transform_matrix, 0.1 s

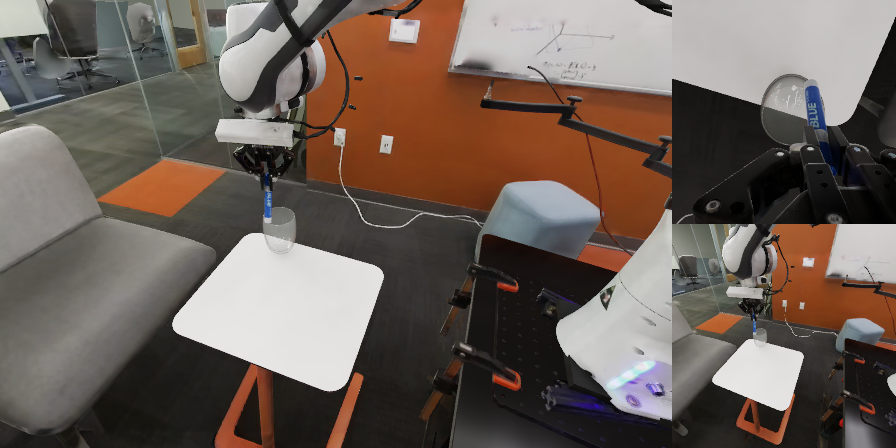R 691 -83 222, 1 -4 -100, 92 38 0, 16. Camera 309 429 593, 29 -74 -61, -91 -41 6
matrix: -0.385 0.923 0.012 0.691 0.922 0.385 -0.035 -0.083 -0.037 -0.002 -0.999 0.222; gripper: 0.016

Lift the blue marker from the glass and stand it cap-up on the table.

matrix: -0.312 0.950 0.012 0.659 0.946 0.312 -0.088 -0.053 -0.088 -0.016 -0.996 0.240; gripper: 0.000
